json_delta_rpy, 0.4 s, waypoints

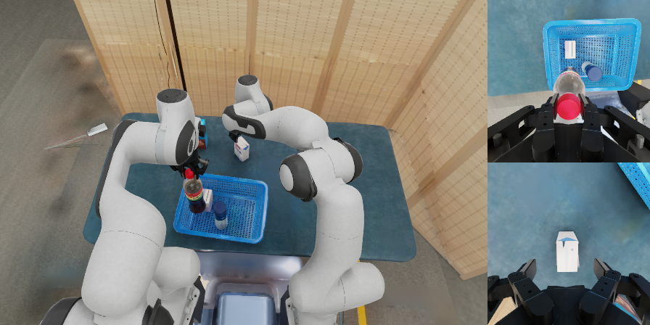R 634 56 159, 3 3 -100, -67 74 0, 82. L 287 199 377, -6 -1 -100, -8 -100 1, 29. Camera -191 -4 1203, 55 4 -84, 9 -100 2

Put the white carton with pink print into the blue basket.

{"right": {"position": {"x": 3.4, "y": 7.0, "z": -6.8}, "rotation": {"roll": -1.6, "pitch": 1.7, "yaw": -0.4}}, "left": {"position": {"x": -8.8, "y": -3.2, "z": -44.0}, "rotation": {"roll": 0.2, "pitch": -3.3, "yaw": 1.5}, "grip": 0.00}}
